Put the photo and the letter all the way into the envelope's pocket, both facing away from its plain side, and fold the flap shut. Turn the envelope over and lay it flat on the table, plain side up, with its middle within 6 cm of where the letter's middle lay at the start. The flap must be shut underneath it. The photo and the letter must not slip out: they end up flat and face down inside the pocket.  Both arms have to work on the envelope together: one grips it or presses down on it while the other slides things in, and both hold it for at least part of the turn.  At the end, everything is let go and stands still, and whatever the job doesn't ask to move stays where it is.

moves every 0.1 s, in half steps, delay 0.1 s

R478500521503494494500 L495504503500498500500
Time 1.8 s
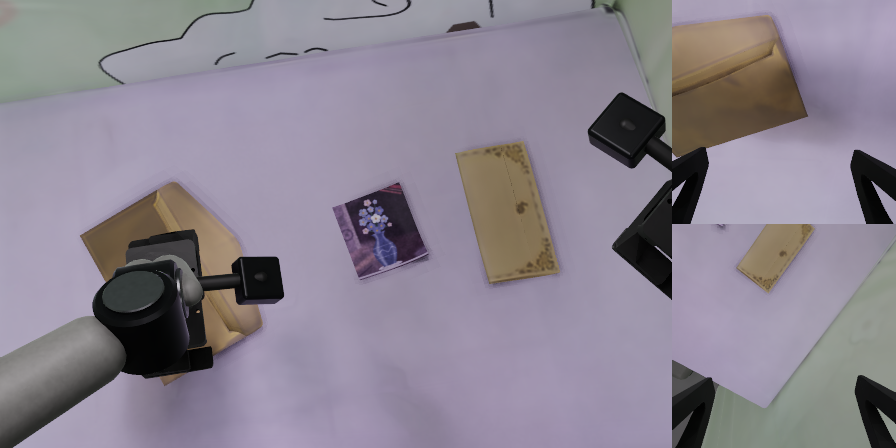C568 R571690330497595530565479573089e615625254 L461739320499600504516504401089e417653256

R460500542504490489500 L493506505500496498500
R448500556504488487500 L488508508500494498500
R466504535502492490500 L490502510500494498500
R466504533502492490500e471488552 L492502511500494498500e505486505
R462502542502490488500e460484558 L492504511501494496500e507484507
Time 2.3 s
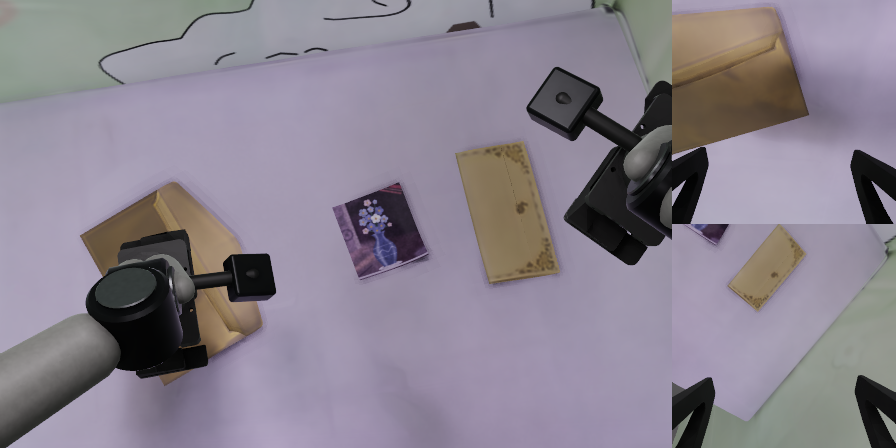C568 R562690338501594534557472577089e612625269 L459741320500600503520503402089e417653256

R446494556507486485500 L489502516502496498500
R458490542508490491500 L500498514
R465498537506492489500 L500500512503496496495
R462502544504490487500e449484546 L498502514503494496495
R444502553505486485500e434480554 L491506515503494496500
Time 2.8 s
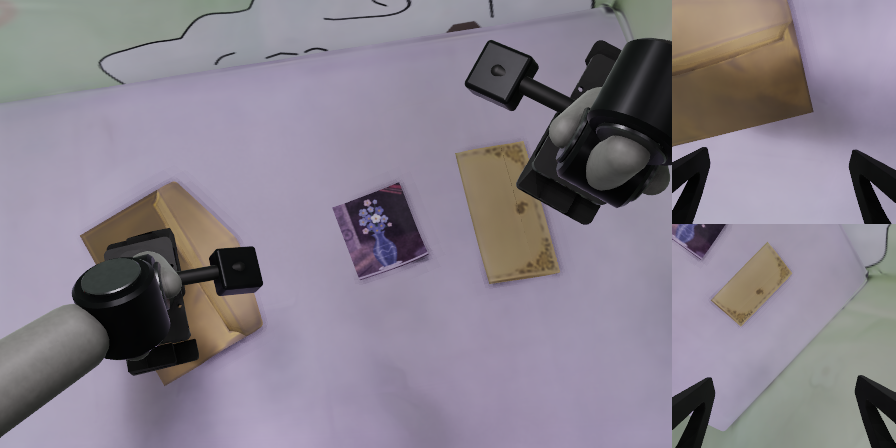C568 R552689349507592538547463580089e603622282 L456742322500600503525503403086e417652256

R462498534504490490500 L495504507
R460506534506488491500 L496504510501496496500e505492505
R461524540506486487500 L494504513501494496500e505492509
R450536544505482485500e435498546 L487502516502494498500
R456554531498478500500e465504526 L493504517503494496500
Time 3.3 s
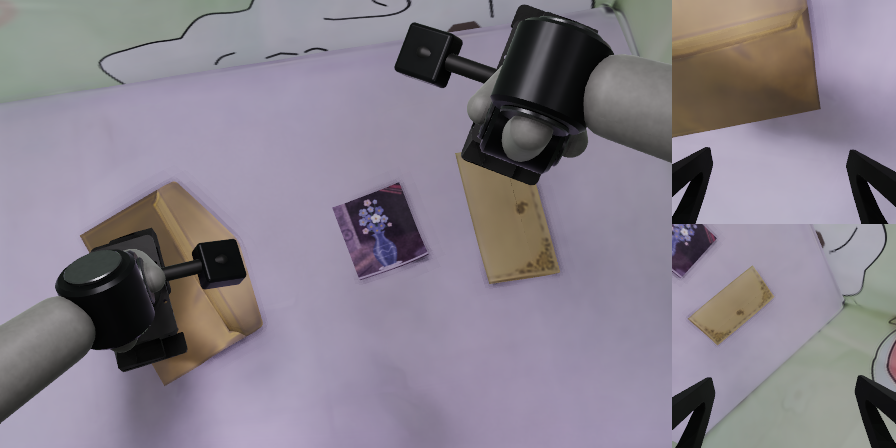C568 R541692359512589543533455583089e592621292 L452745323501600503531502405084e417652257

R461556524493472515500 L491506519503492496500
R479532515494484513500 L494506513
R494550501490488512500 L498506512501496496494
R490564500491482517500 L495506515501494494494
R498568498489484514500 L491504515503494496500
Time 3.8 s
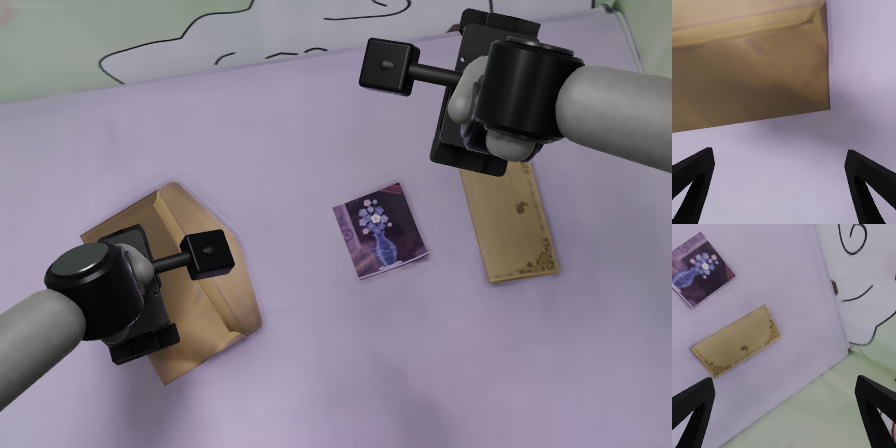C568 R532702364495591541521461590089e590624296 L449747325503600503536502407080e417653257

R501572492488486512500 L494506511503496496500
R491572494491482517500 L494506513501494496500
R497572493491482515500 L491504515501494496500
R504578490487484514500 L491504515503494496500
R498576498489482516500 L495506515503494496500
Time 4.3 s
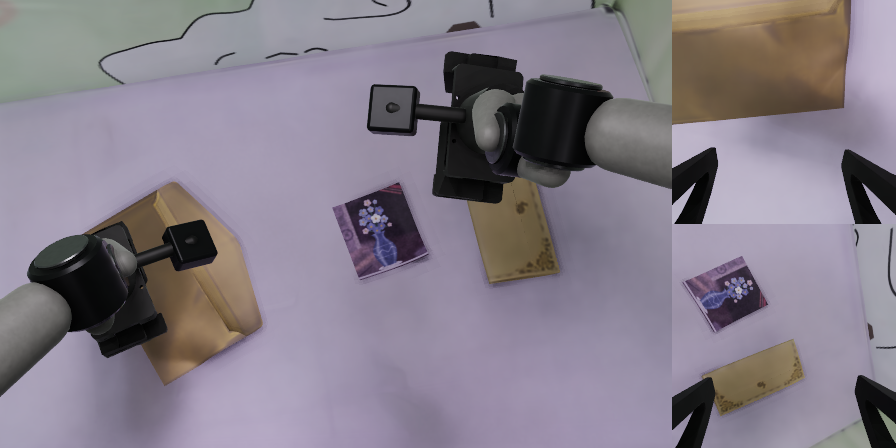C568 R528718362476592531509470595089e595631297 L446749327504600504541502409078e417654258

R501574496489484514500 L492506513501494496500
R504580490490486512500 L493506515501494496494
R497578493489482514500 L493506515503492496494
R499576492489484514500 L496506513503494496500
R500580490489484514500 L496506513501494496500
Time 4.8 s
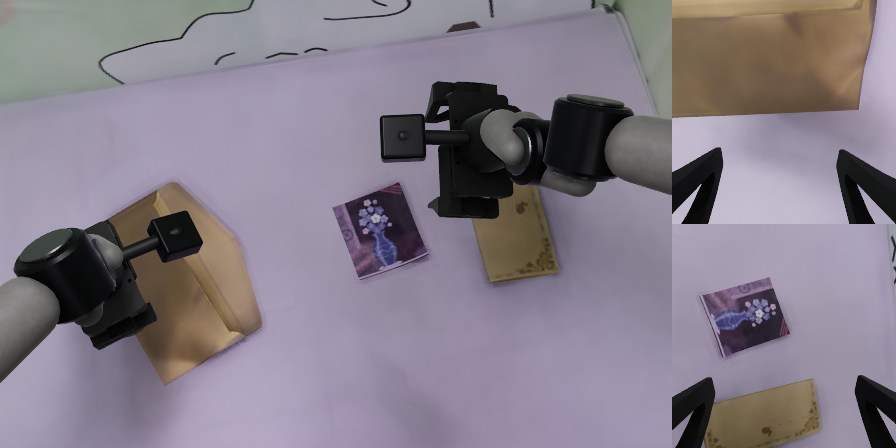C568 R526734362459589519496477597089e597640301 L443751329505600504547501412071e417656258

R492576488489482514500 L493506517501494496500
R496574489490484512500 L495504515501494494500
R495544493494490509500 L502502511
R496536497495492507500 L502500511
R496534499495492507500 L500500510503498496500
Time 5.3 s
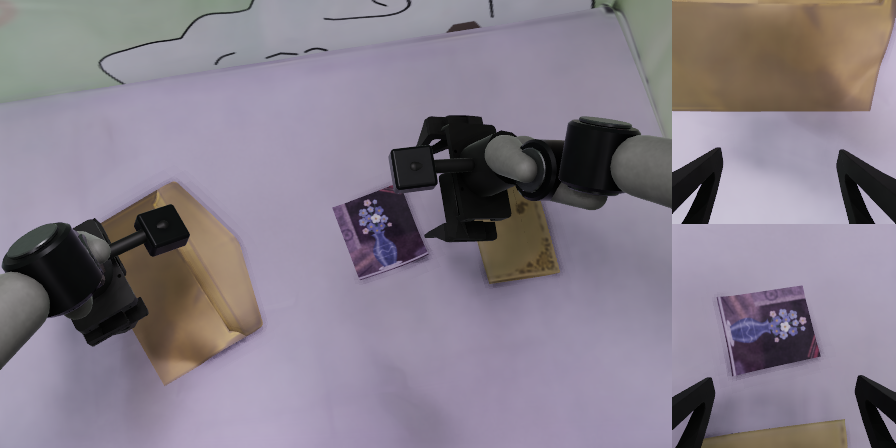C568 R524748359447585507485483597089e597651305 L440753330507600504551500414071e416658259

R498538500495492507500 L500500510
R499536494495494505500 L500500510502496498500
R498526498497496504500 L500498510
R498520498497496504500 L502498511
R500518500497496504500 L503498509
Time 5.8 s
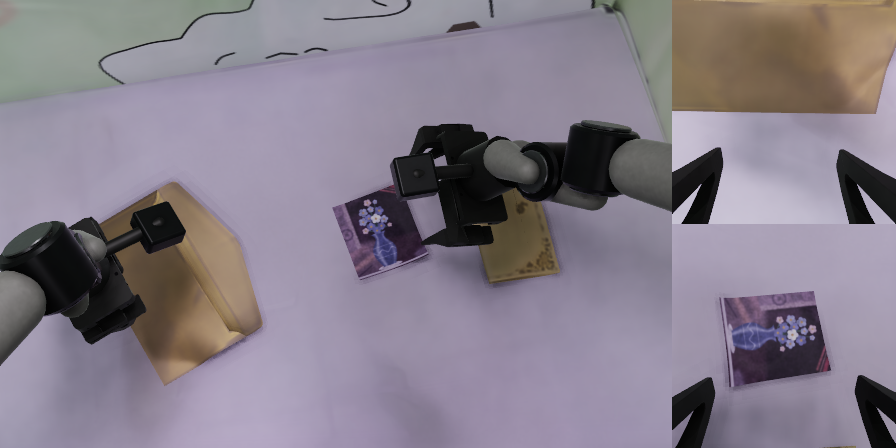C568 R523754359443582501479484597089e596657307 L439754331507600505552500415071e416658259

R502520500 L501498508
R500520498498498502500 L500498510502498498500
R498518498497496504500 L500498510
R500514500 L503498509
R504512501 L505496509
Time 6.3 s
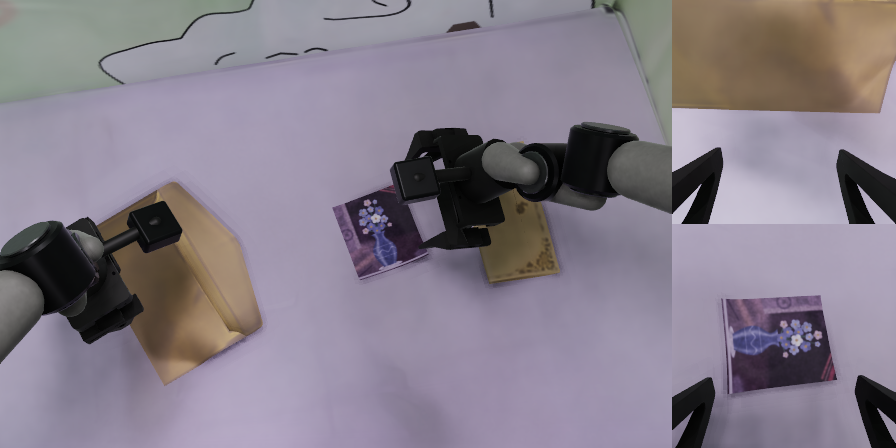C568 R523757359441581498476485596089e595660308 L439754331507600505553500415071e416659259

R502506498 L505496509
R504506501 L505496509
R504506501 L503496505
R504506501 L502498502
R502504500
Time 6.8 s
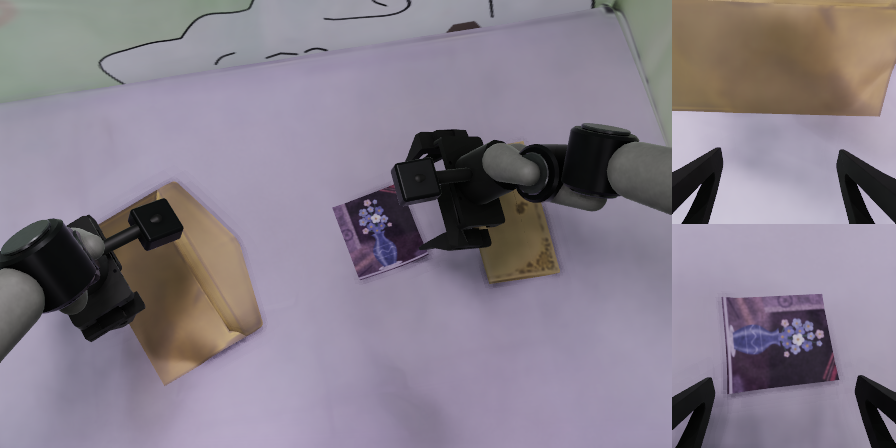C568 R523758359441580498476485596089e595660308 L439754332508600505554500416071e416659259

hold
hold
hold
R497514504500502500471 L490520498
R495526505500502500471 L480540497500504498500
R494532501500500500460 L475552492
